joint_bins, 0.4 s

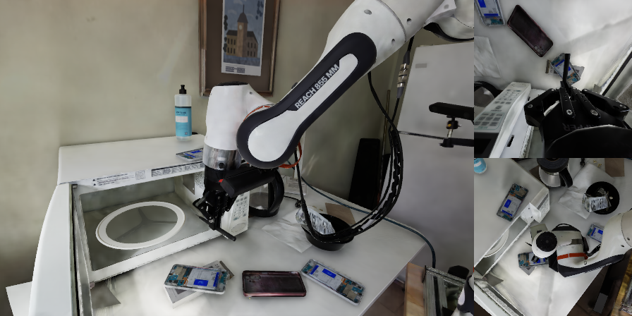R joints -11 11 28 -128 -15 144 35, 547 169 188, 13 -1 -99, 12 99 0, 10. Camera 197 550 524, 57 -76 -29, -79 -61 4

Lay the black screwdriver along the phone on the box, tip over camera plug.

127 150 127 129 111 146 99 1
